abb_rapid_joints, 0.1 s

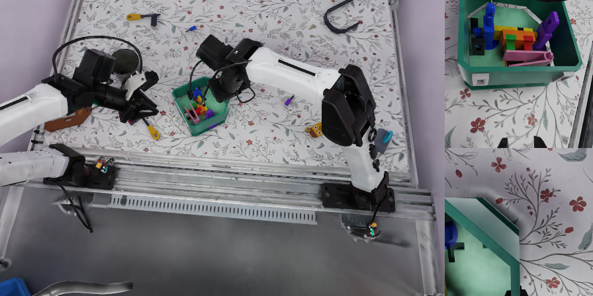R joints 57 127 107 -56 5 25, 274 1 69, 21 14 -97, 53 -85 -1, 5. L joints -24 66 32 -24 38 22, 188 198 100, 11 -73 -68, -87 -40 28, 18. Camera -154 -21 854, 31 2 -95, 8 -100 1
T_ROB_R: MoveAbsJ [57.3,127.5,106.8,-56.4,5.5,24.7], vmax, fine, tool0;
T_ROB_R: g_MoveTo 4.8;
T_ROB_L: MoveAbsJ [-24.4,66.0,31.8,-24.4,38.0,21.5], vmax, fine, tool0;
T_ROB_L: g_MoveTo 17.9;

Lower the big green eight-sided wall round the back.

T_ROB_R: g_MoveTo 0.0;
T_ROB_L: g_MoveTo 17.8;
